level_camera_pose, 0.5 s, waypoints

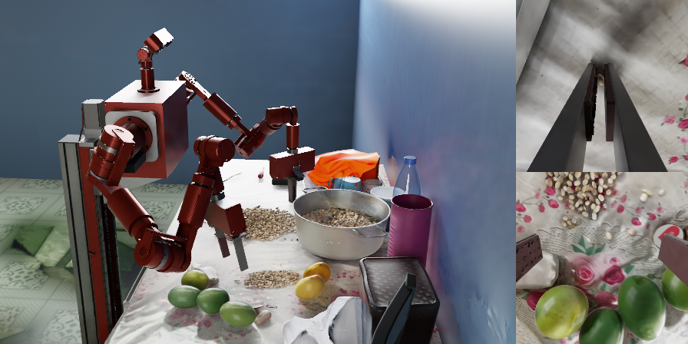R -60 732 1368, 22 98 -1, 47 -11 -87, 94. L 119 814 1959, 1 100 0, -83 1 -56, 5. Camera 826, 0 34 94, 100 0 0
R485683592522598499547489413094 L530703740501600500417501444005

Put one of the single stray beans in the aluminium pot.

L532691734501600500418501443000
